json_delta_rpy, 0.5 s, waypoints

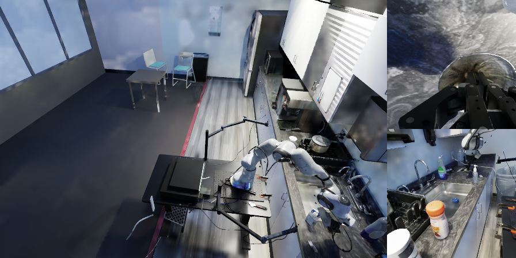R 530 -452 98, 18 -3 -98, 4 100 -2, 10. Camera -367 -1227 1500, -9 79 -61, 99 12 0

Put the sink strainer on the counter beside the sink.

{"arm": {"position": {"x": -18.7, "y": -55.2, "z": -18.1}, "rotation": {"roll": 1.2, "pitch": -1.3, "yaw": 0.8}, "grip": 0.00}}
